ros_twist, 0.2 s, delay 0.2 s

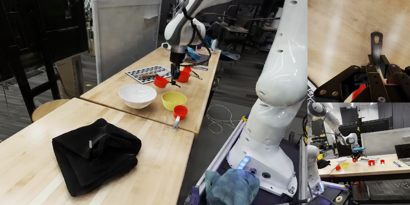R 462 -202 61, -1 1 -100, -68 73 1, 16. Camera 35 587 469, 48 -70 -53, -79 -61 8

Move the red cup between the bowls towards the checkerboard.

twist: {linear: {x: -0.042, y: -0.107, z: 0.019}, angular: {x: -0.01, y: 0.00, z: -0.42}}
gripper: {position: 0.000}
